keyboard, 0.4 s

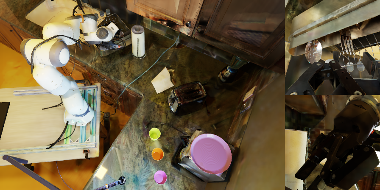R -219 1067 1044, 2 74 67, -100 2 1, 47. Camera 1281, 2 89 45, 100 -2 0

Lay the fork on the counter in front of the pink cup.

> d1 f18 w11
